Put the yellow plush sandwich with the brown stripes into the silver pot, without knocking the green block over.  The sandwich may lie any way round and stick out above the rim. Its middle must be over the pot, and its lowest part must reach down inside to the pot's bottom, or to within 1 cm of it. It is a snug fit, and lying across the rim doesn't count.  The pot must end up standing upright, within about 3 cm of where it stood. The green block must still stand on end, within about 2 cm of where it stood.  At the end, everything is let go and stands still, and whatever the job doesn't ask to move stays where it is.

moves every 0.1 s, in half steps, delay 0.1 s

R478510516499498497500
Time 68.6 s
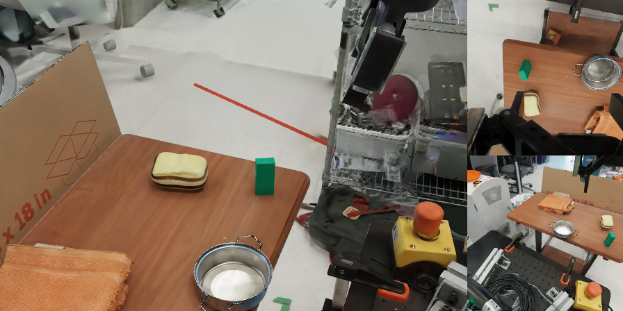C536 R532582396478596517475511404087e636485316

R453520532496498494500
R446520538496498494500
R431526548494496493500
R421532557494496493500
R416534562492496492500
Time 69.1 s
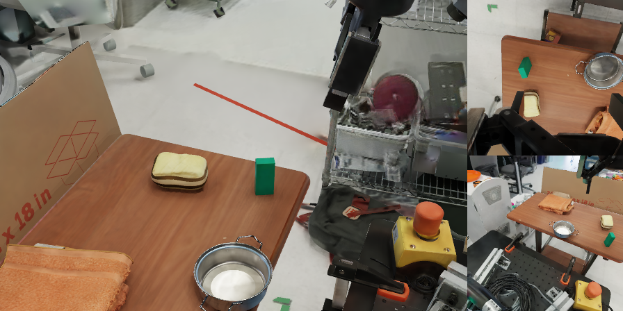C536 R526585399481597515476510403087e628481322

R412538566493496491500
R411542568495496491500
R411542568495494491500
R412546566495494491500
R412546566495494491500
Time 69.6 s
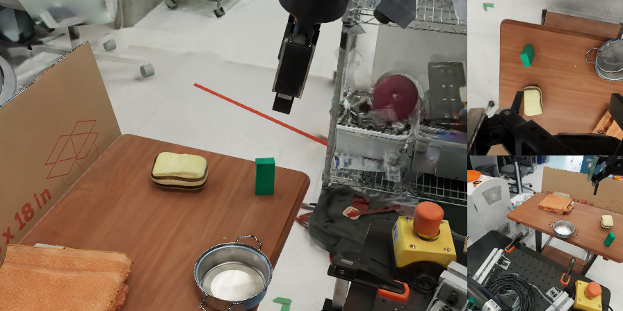C536 R512593408486598510478507403087e605478335

R415546565497496492500
R417550564497496492500
R417552564495494491500
R421552561494494493500
R422556560495494491500
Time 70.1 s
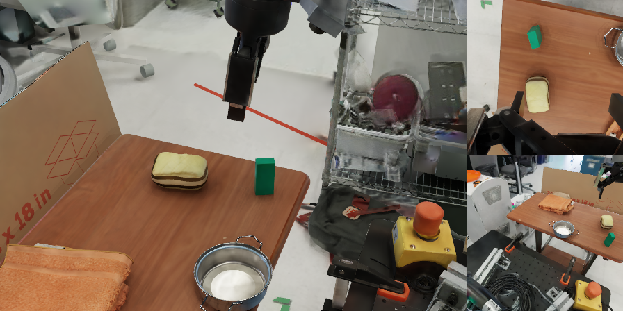C536 R498602418490599508480505402087e585482344

R423558556493494491500
R426558550493494491500
R426560549493494491500
R434560546493494491500
R442554542492496492500
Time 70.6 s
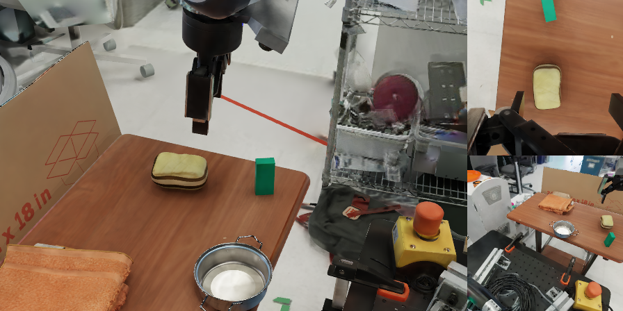C536 R487614426495600505483504402087e568491351

R449546537492496494500
R462528527493496497500
R469520521493496497500
R473514517493496497500
R477512514493496497500
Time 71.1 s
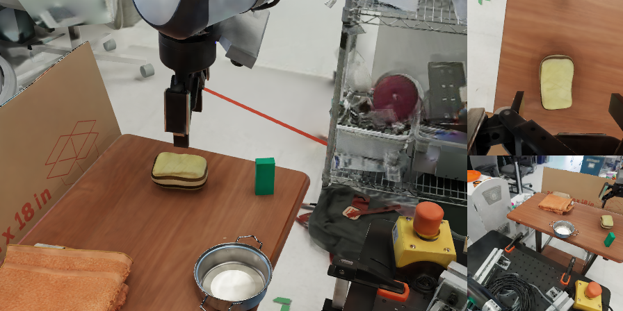C536 R482621430497600503484503401087e559498356

R477512512495498498500
R480512511495498498500
R481512509495498498500
R481512509495498498500
R483510510495498498500
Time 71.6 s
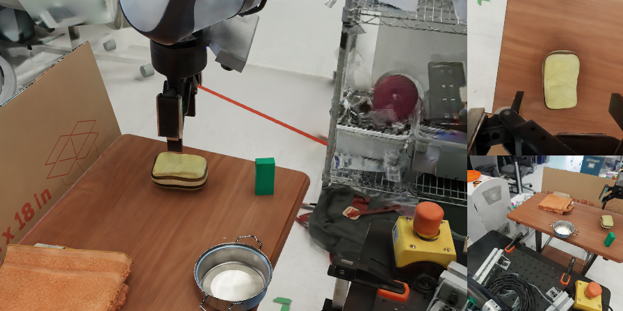C536 R479625432499600503485502401087e556502358

R486504507494498499500
R489500506494498499500
R490496502
R491494500
R491492500
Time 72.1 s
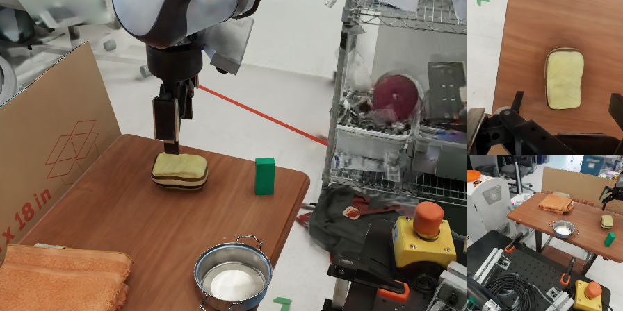C536 R478626433500600502485502401087e554504359

R494494499
R495494502
R497498503
hold
hold
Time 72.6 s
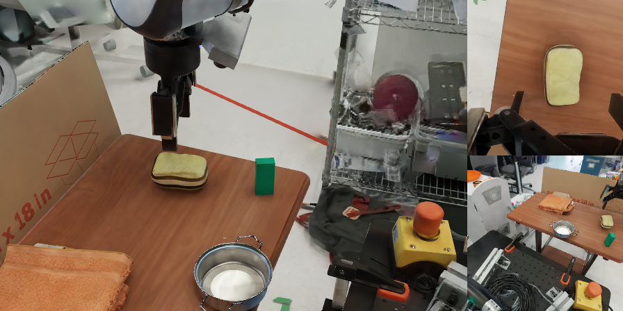C536 R477625433500600500486500401087e554504360

hold
hold
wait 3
R502522496
R503540493500498500500
R503546493
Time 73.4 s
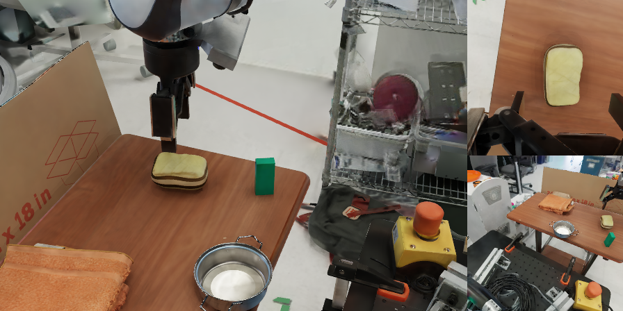C536 R477626432500600499486499401087e554505360

R500552496
R497548501
R497542503505498504500
R496534505505498504500
R496528505505498504500
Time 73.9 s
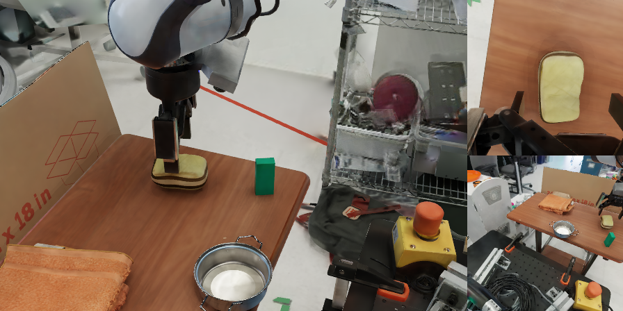C536 R478636431502600498487498401087e551508361

R496522505
R496520505
R496520505
R496520505
R496516505503498503460
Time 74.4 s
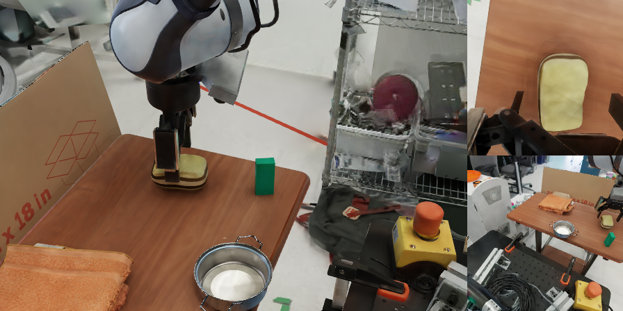C536 R478639431502600498488499401087e550510362

R496510505503498503460
R495506507503500503460
R494504508505500504460
R494502508505500504460
R495502507503500503460
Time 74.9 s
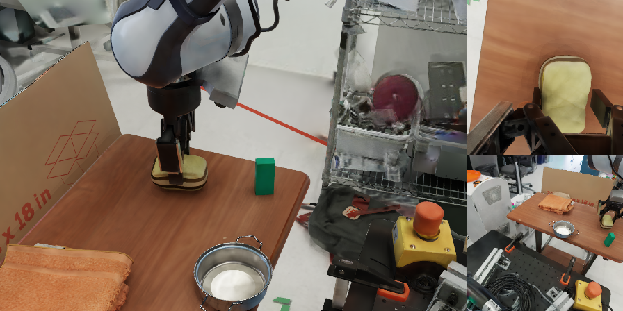C536 R478640431502600498488499401051e550511363

R498504504503500503460
R499504502501500503460
R500504500502500501460
R503504497500500500460
R503502497
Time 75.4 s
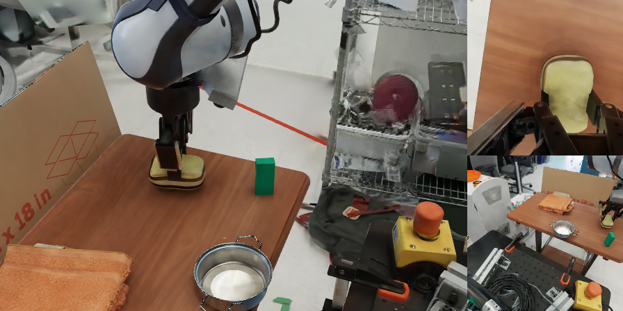C536 R477640432500600500488500401041e550511363

R503502497
R503500497
R503500497
R503500497
R503500497
R503500497
R503500497
R503500497
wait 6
R503470493
R505444489
R515416465
R524394441
R533402419
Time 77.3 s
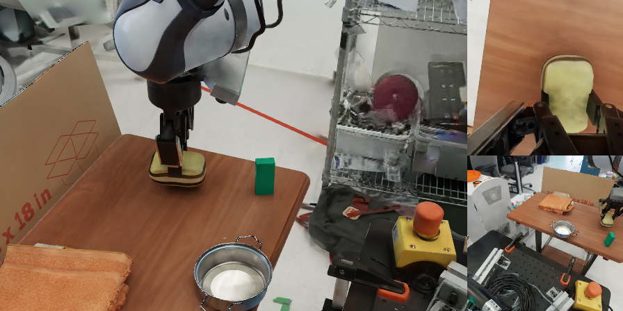C536 R477635429499600499489499401041e553506360

R543418407
R548438410
R550458410502504495490
R548470414503504497490
R543476421505504498490
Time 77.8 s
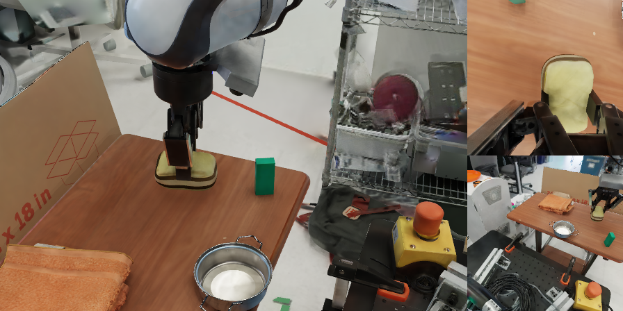C536 R483626413500600497490497401041e561496352

R543480423506504501490
R541480422506504501490
R538480423506504501490
R535480424505504502490
R531480429507504503490
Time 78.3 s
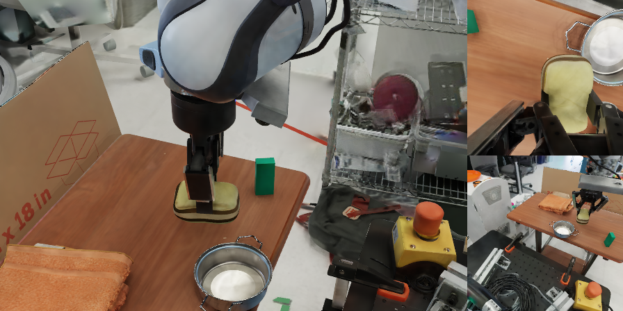C536 R491626394501600497490497401041e569489345

R527482438507504503490
R521482448505504502490
R514482458505504502490
R508482471505504502490
R502484479505504502490
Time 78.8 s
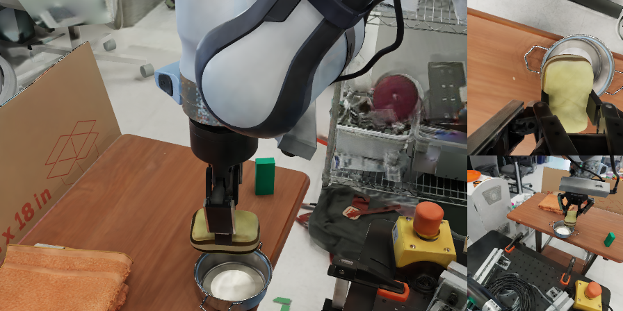C536 R496627383502600498490498400041e574485341

R499484487505504504490
R496484489505504504490
R495484491505504502490
R495484491505506502490
R493484491505506502490
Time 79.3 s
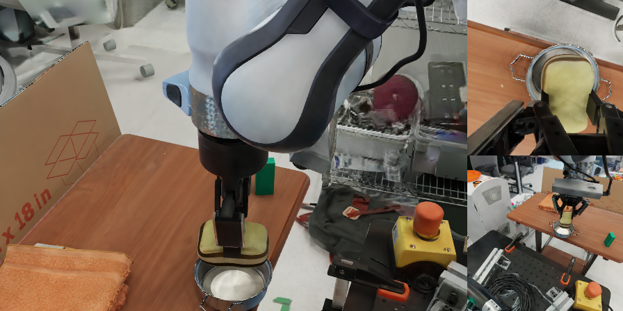C536 R499627378501600498490498401041e576484340

R491482496505504502490
R488482502505504504490
R488482508505504504490
R487482510505504502490
R486482511505504502490
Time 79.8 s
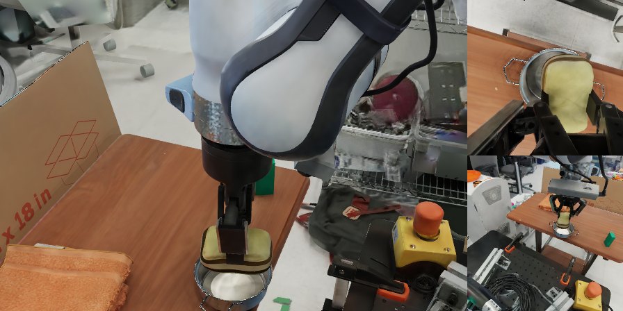C536 R500627376501600498490498401041e577483339

R484482511505504502490
R485484509
R488488508
R492494508
R495498507
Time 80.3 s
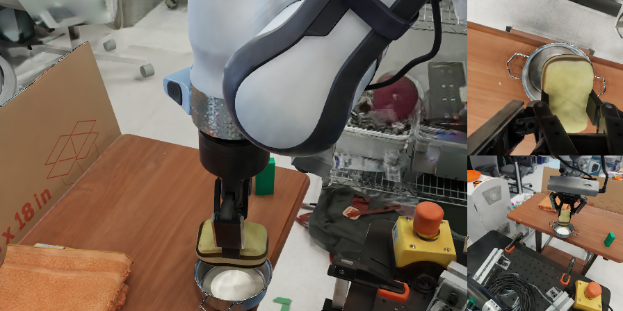C536 R498625377500600500488500401040e579483339

R498502505
R499502502
hold
R500504500
R500504500
R500504500
R500504500
R500504500
hold
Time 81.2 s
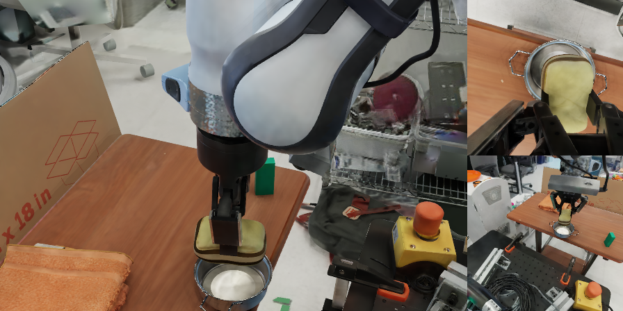C536 R498625378500600500488500401040e579483339

hold
hold
hold
hold
hold
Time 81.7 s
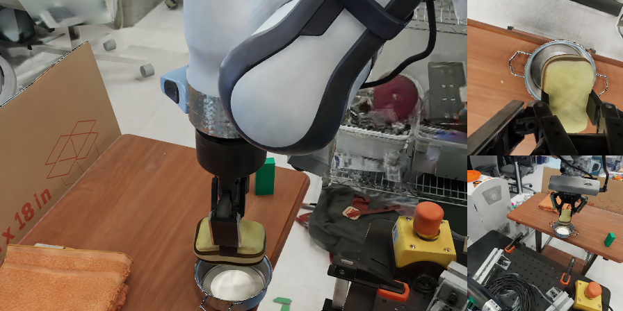C536 R498625378500600500488500401040e577483339

R504522500
R508540501
R505542502
R503548503
R498546504
R497542503499500506490
R495534502499500506490
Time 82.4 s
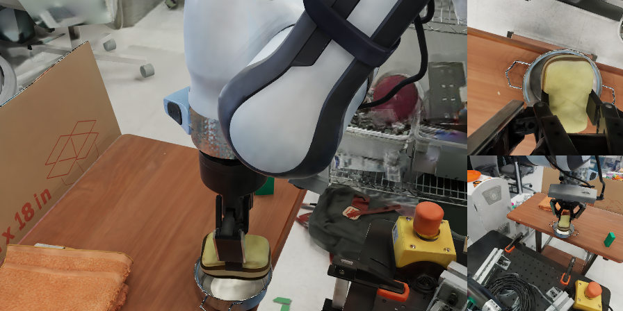C536 R499632378503600500488501401040e573485340

R493528501499500506490
R493524501499498506490
R491522500499498506490
R492522499499498508490
R491520500499498508490
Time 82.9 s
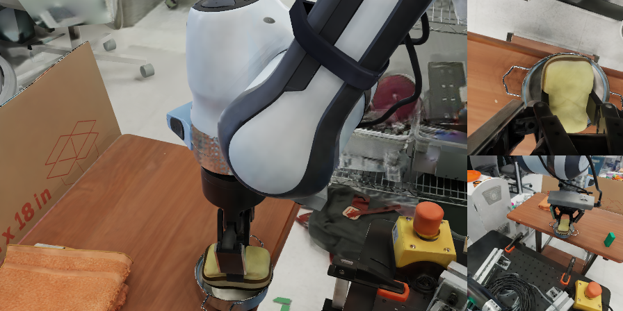C536 R500637378503600501487501401040e569487341

R491520500499498506490
R493514501499498506490
R493510501499498506490
R493506501499498506490
R493504501498498505490
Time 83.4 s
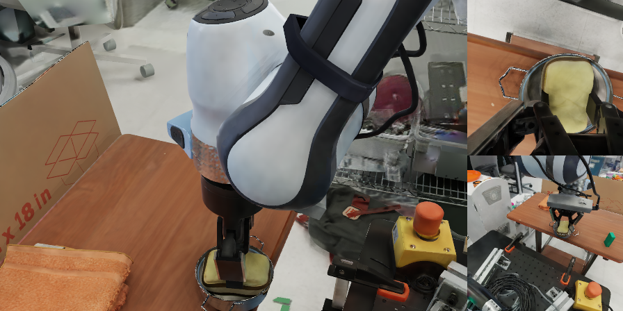C536 R500639378503600501487501401040e567488341

R493502501498498505490
R495502502498498505490
R497502503
hold
hold
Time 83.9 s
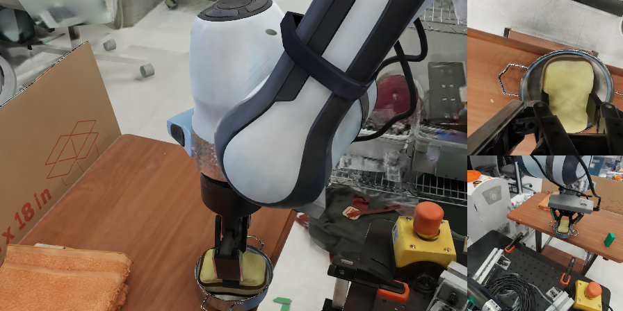C536 R498639378500600500488500401040e567488342

hold
hold
hold
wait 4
R503500499500500500516
R503500499500500500516
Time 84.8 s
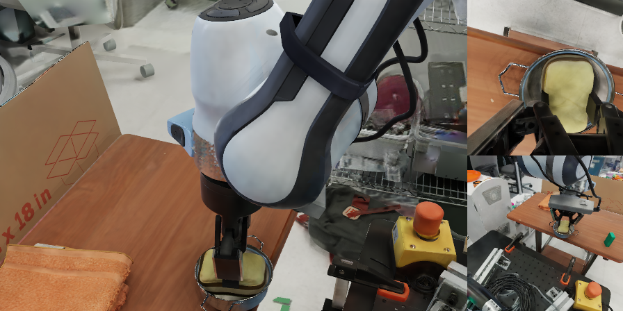C536 R498639378500600499488499401040e567488342

R503500499500500500516
R503500499500500500510
hold
hold
hold
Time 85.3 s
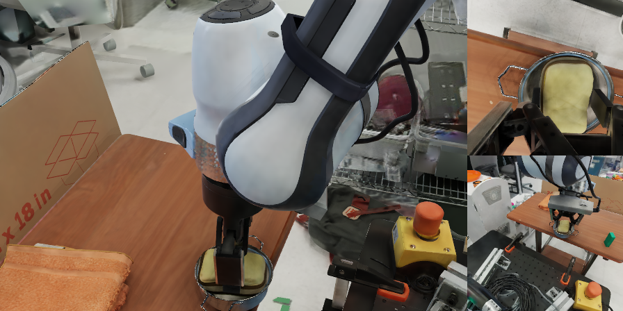C536 R499640378500600499488499401056e569488342

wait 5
R500476500
R500454500
R500418500
R505386498
R510372498502500496531
R512370498502502496531
R512406497502502496528
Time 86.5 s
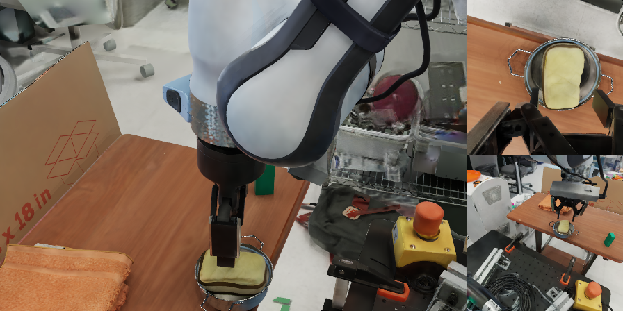C536 R497626379498600499489499401064e576484340

R515444496500502496519
R515478496501504494510
R516496498501504492500
R514500497501502492500
R513500499501502492500
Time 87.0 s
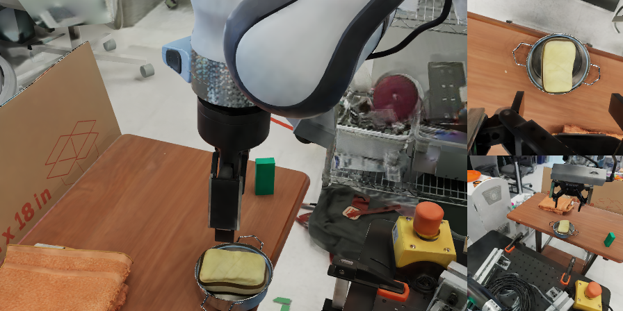C536 R498617378498600499489499401087e584481338

R509498500
R504496502
R499496502
R497494501
R495494502
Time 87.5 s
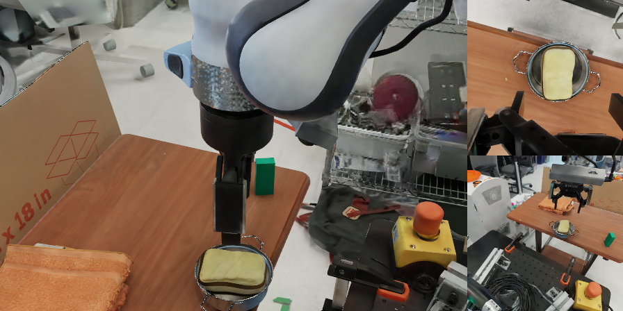C536 R499618378501600500488500401087e584481338

R496494500
R497496501
hold
hold
hold
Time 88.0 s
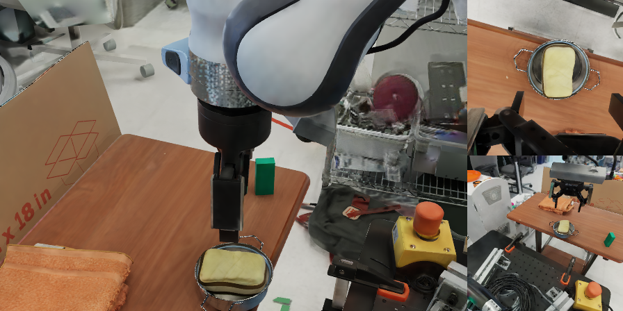C536 R499617378500600500488500401087e584481338

hold
hold
hold
hold
hold
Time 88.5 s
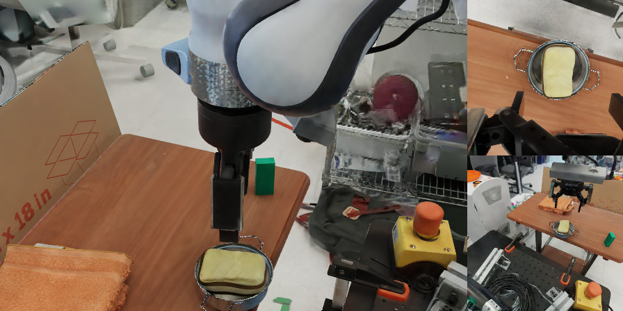C536 R499617378500600500488500401087e584481338

hold
hold
hold
hold
hold
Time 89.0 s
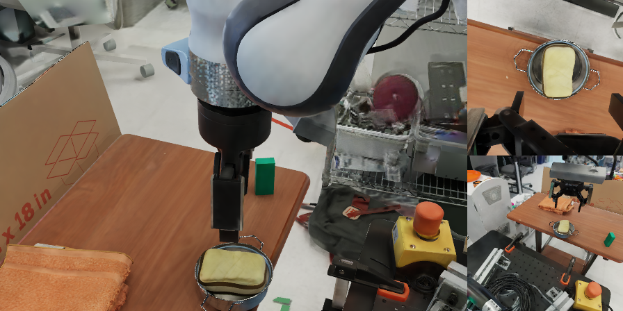C536 R499617378500600500488500401087e584481338

done
